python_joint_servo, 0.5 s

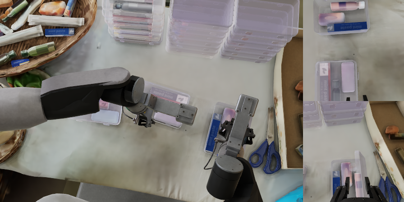R joints -13 31 -21 -128 68 51 -70, 366 -224 134, 59 -16 -79, -10 -99 13, 31. L joints -47 31 76 -100 0 57 -55, 335 9 78, 0 -26 -97, -100 3 -1, 27. Camera 166 -34 1118, 20 6 -98, 27 -96 0
right.servo_j([-0.219, 0.533, -0.362, -2.231, 1.183, 0.886, -1.225])
right.gripper.move(0.031)
left.servo_j([-0.814, 0.543, 1.334, -1.751, 0.005, 0.999, -0.967])
left.gripper.move(0.027)

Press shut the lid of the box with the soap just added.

right.servo_j([-0.217, 0.489, -0.468, -2.135, 1.040, 0.785, -1.054])
right.gripper.move(0.030)
left.servo_j([-0.773, 0.534, 1.343, -1.720, 0.011, 0.967, -0.931])
left.gripper.move(0.026)
